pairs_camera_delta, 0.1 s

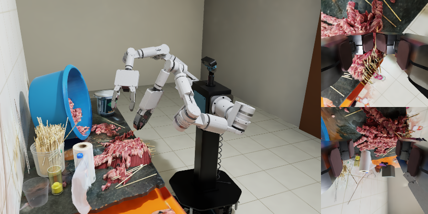R -249 8 1835, -9 90 -42, 99 5 -10, 101. L -146 134 1766, -44 84 31, 50 -6 86, 14. Base. Head 0 26. Camera 1640, 0 -94 -34

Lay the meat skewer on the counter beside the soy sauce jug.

R: position x=+0 y=+0 z=+0 | L: position x=-13 y=-30 z=-6 rotation rx=+5.9 ry=+1.0 rz=+0.1 grip=-1
